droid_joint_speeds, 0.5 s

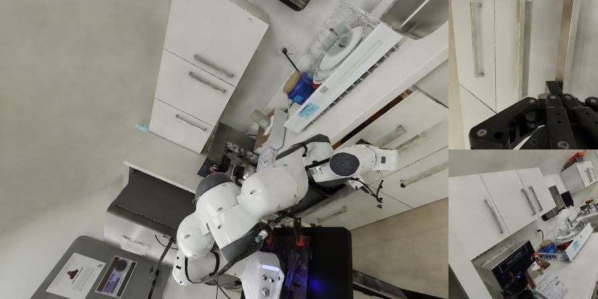R joints -86 75 42 -108 16 179 -18, 515 -358 -115, 62 20 -76, 72 23 65, 0. Camera -19 -764 544, 50 85 -16, 30 -34 -89

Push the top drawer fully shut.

[0.22, 0.04, -0.01, 0.19, 0.07, -0.01, 0.07, 1.00]
